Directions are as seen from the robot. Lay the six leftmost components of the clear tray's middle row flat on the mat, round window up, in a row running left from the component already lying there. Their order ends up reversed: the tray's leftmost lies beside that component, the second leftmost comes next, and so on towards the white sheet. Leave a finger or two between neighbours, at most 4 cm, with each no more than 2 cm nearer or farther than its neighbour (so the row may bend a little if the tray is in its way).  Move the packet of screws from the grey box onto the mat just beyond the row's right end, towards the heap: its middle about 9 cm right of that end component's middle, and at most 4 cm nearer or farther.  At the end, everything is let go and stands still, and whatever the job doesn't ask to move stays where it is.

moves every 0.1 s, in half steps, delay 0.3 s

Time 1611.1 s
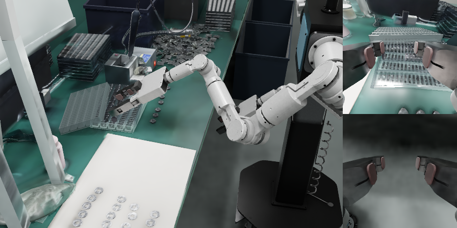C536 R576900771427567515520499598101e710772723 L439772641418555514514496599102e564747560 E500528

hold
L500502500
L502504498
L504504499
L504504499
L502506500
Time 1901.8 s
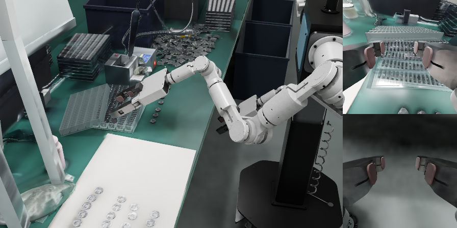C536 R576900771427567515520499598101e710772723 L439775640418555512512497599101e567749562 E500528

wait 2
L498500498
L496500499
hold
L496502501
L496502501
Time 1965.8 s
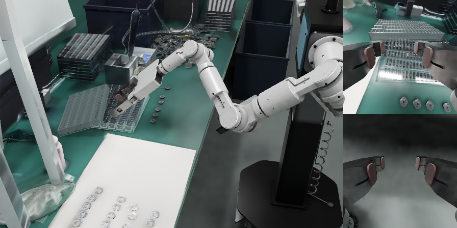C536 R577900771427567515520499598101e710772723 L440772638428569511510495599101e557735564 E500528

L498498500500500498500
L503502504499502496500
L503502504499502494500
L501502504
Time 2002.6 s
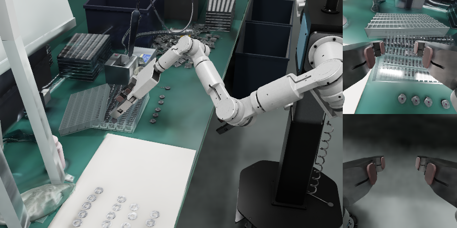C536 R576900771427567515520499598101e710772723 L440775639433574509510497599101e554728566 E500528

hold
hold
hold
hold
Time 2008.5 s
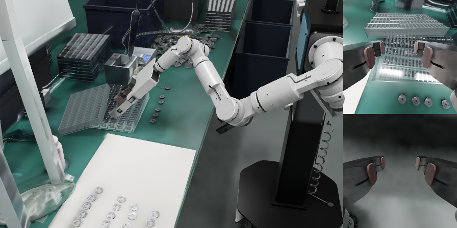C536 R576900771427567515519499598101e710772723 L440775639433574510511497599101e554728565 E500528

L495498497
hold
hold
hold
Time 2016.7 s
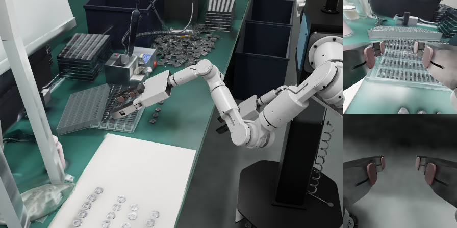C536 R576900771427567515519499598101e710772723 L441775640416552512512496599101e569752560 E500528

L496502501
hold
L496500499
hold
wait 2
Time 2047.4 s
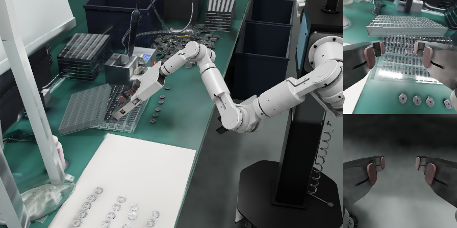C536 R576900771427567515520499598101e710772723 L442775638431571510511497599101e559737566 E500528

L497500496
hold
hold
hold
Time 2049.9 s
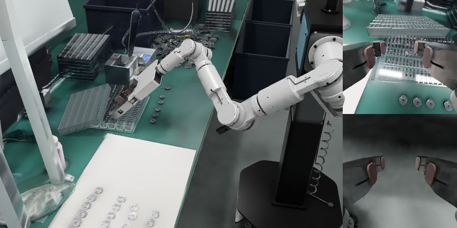C536 R576900771427567515520499598101e710772723 L440775638431572510510496599101e555731564 E500528

hold
L498498500
L496496501
L496496501
L496498501
hold
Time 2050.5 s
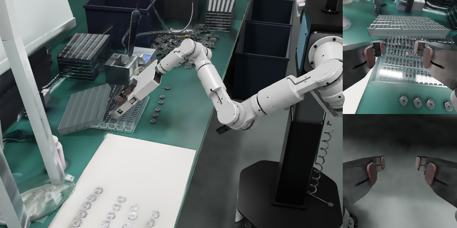C536 R576900771427567515520499598101e710772723 L440774638431572509510497599101e555731564 E500528

hold
hold
hold
L500498500
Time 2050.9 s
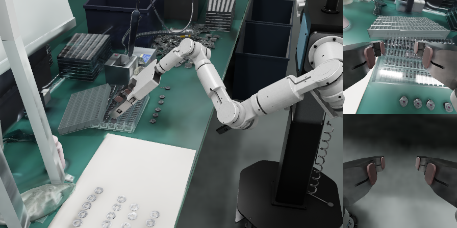C536 R576900771427567515520499598101e710772723 L439774638431571509510497599101e555731564 E500528

L502494500
L502492498501500506500
L502492498502500512500
L505496495503500516500
L507498493504500520500
L507502495502500520500
L505506495502500518500
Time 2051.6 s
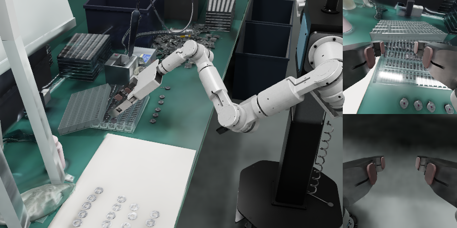C536 R576900771427567515520499598101e710772723 L439772638425566510510496599101e557736561 E500528

L504506497502500508500e528538498
L504506497e518520511
L502504502
hold
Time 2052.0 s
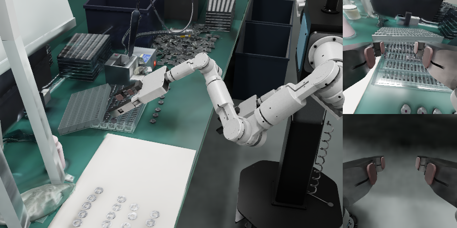C536 R576900771427567515520499598101e710772723 L440773637418556511511496599101e562744556 E500528

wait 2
L500502500499500494500
L500504500498500488500
L499498504498500490500
L496500503498500490500
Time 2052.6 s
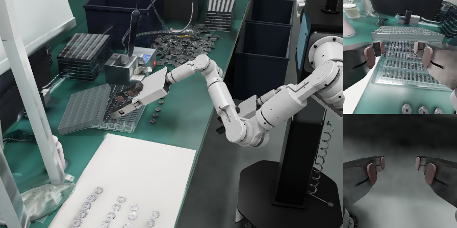C536 R576900771427567515519499598101e710772723 L441772637419558512511496599101e562745558 E500528

L498502502500500488500
L497498505500500488500
L497498505498500490500
L498498502498500492500
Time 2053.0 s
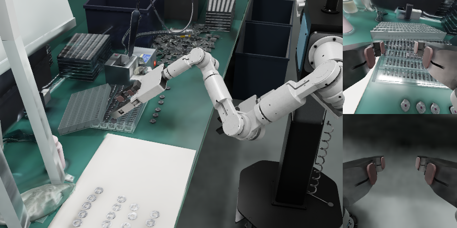C536 R576900771427567515519499598101e710772723 L441773637425565511511496599101e560740561 E500528

L498502502498500492500
L496502503498500492500
hold
L498500500e490486490
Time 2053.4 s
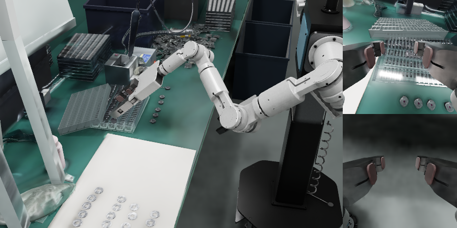C536 R576900771427567515519499598101e710772723 L440774638430571510510496599101e557734564 E500528

L498504500e491490485
L497502496
hold
hold
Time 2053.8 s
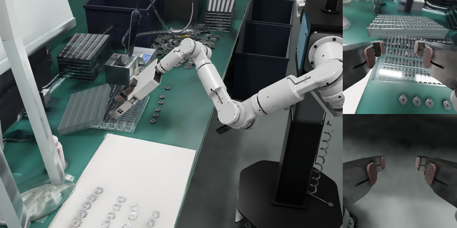C536 R576900771427567515519499598101e710772723 L440775638431572510511496599101e556731565 E500528

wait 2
L498502500
L498504500
hold
L498504500
L498504500
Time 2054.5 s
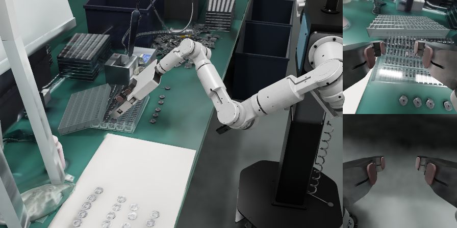C536 R576900771427567515519499598101e710772723 L440775638431572510511496599101e555731564 E500528

L498504500
hold
hold
hold
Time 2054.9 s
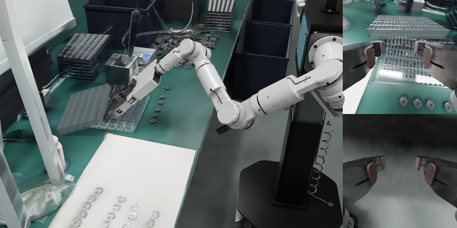C536 R576900771427567515519499598101e710772723 L439775638431571510511497599101e555731564 E500528

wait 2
L498502500
L496502499
L498502498
L498500500
hold
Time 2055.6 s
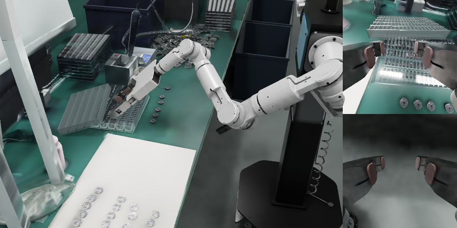C536 R576900771427567515519499598101e710772723 L439775638431571510511497599101e555731564 E500528

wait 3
L498500502
L496500503
hold
L498498502
L499498504
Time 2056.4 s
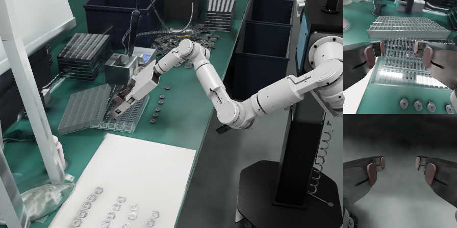C536 R576900771427567515519499598101e710772723 L438775638431571510510497599101e555731564 E500528

hold
hold
hold
hold
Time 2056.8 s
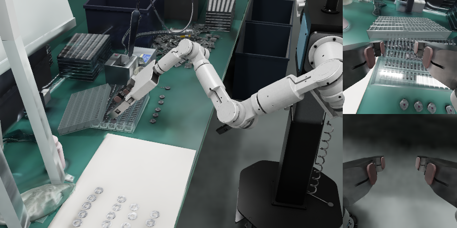C536 R576900771427567515519499598101e710772723 L438775638431571509510497599101e555730565 E500528

hold
L500500502
L501500504
L501502506
L501500504
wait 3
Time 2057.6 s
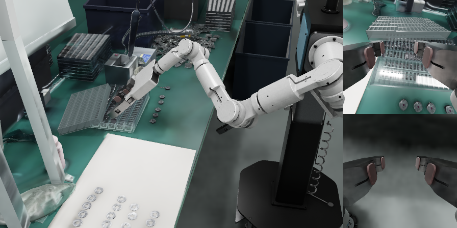C536 R576900771427567515519499598101e710772723 L438775639431571509510497599101e555730565 E500528

hold
L501500504
L501500506
L501500504
L501500504
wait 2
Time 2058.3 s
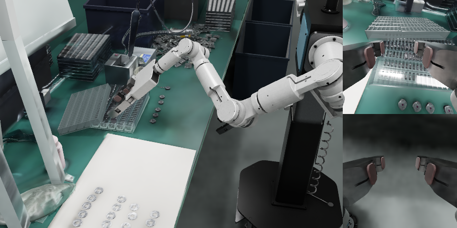C536 R576900771427567515519499598101e710772723 L438775640431571509510497599101e555730566 E500528

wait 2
L500496498
L500492498
L500492498
L500492500
L504490499501500506500
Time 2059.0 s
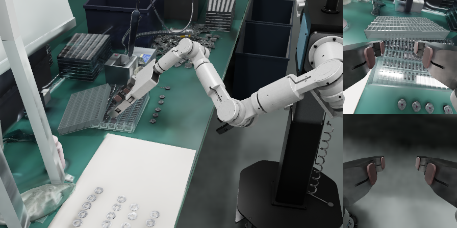C536 R576900771427567515519499598101e710772723 L438775640431571510510497599101e555730566 E500528

L508492498502500512500
L510500498502500510500
L507502496501500506500
L507502497499500506500
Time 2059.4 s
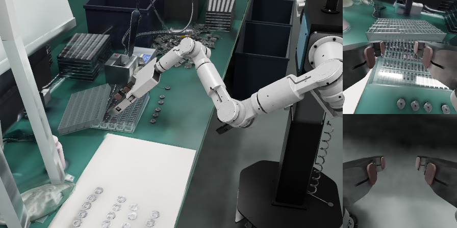C536 R576900771427567515519499598101e710772723 L439772640428568510510496599101e556731565 E500528

L506500499499500506500
L506504499501502504500
L506502497501500506500
L504502497e515522503
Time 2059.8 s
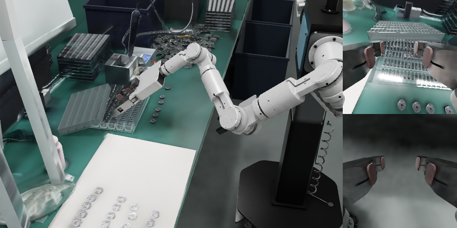C536 R576900771427567515519499598101e710772723 L440773640425565510510496599101e558737562 E500528

L504504499e516520507
L506504501500500502500
L506504501
L504504499
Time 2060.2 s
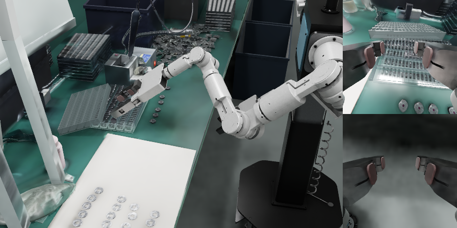C536 R576900771427567515519499598101e710772723 L441774639423563510510496599101e560740561 E500528

L502504500
L500504500e510514500
Le510512500
hold
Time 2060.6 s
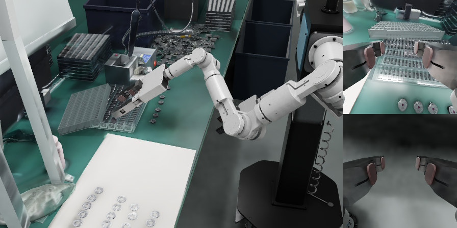C536 R576900771427567515519499598101e710772723 L442774639422562510510496599101e561742562 E500528

hold
hold
L500502498
L499504496
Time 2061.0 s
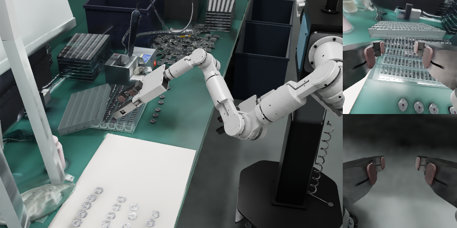C536 R576900771427567515519499598101e710772723 L442775639422562510510496599101e562743562 E500528

L499504496
L498504500
L498504500
L498504500
L496504501
hold
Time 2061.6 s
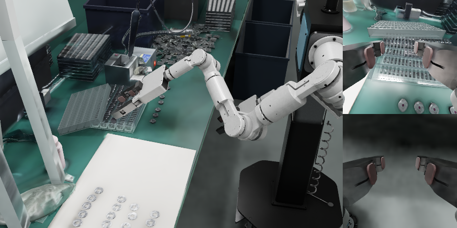C536 R576900771427567515519499598101e710772723 L442775639422562511510496599101e562743562 E500528

L498502498e506510499
Le506510499
hold
hold
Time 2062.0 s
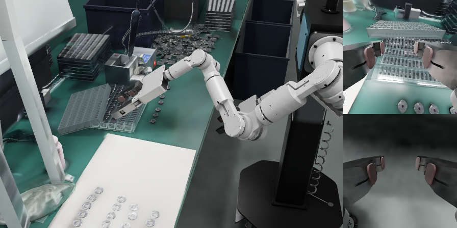C536 R576900771427567515519499598101e710772723 L441775639422562511510496599101e562743562 E500528

hold
L498502500
L498502502
L498500502
L496500501
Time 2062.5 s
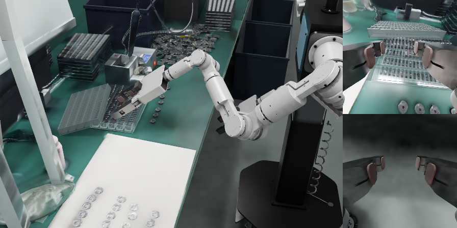C536 R576900771427567515519499598101e710772723 L441775639422562511510496599101e563744562 E500528

hold
hold
hold
hold
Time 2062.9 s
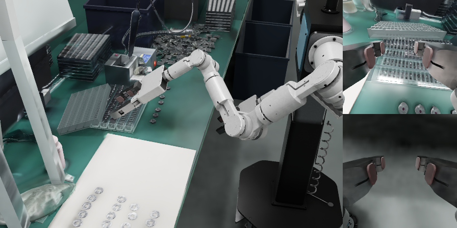C536 R576900771427567515519499598101e710772723 L440775639422561510510496599101e563744563 E500528

L500498500501500504500
L500496500
L502498500
L500496498
L498496500
L496494501
